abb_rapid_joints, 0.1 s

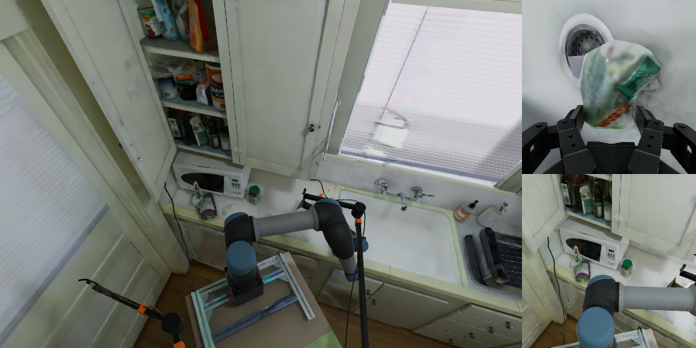R joints -285 -2 71 -163 -58 21, 80 -729 -130, 50 -20 -84, -68 51 -52, 58. Camera -411 96 1433, 60 -27 -75, -41 -91 0
MoveAbsJ [-284.9,-2.4,70.7,-162.6,-57.5,20.9], vmax, fine, tool0;
g_MoveTo 57.6;

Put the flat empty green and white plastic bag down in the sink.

MoveAbsJ [-284.9,-2.3,70.7,-162.7,-57.5,20.9], vmax, fine, tool0;
g_MoveTo 74.7;
